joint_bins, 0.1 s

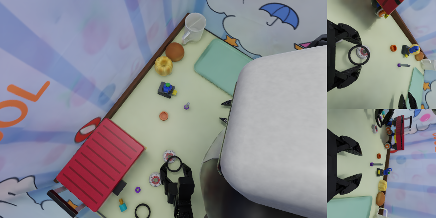R joints 26 -57 72 -85 5 -58 -60, 82 -195 55, 88 39 -27, 41 -91 0, 59. L joints 61 54 -16 -145 -2 28 1, 126 112 51, 44 -51 -74, -83 -55 -11, 67. Camera 200 85 871, 12 -17 -98, -82 -58 0

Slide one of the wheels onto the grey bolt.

128 128 128 128 128 128 128 165 116 134 127 127 130 134 113 144
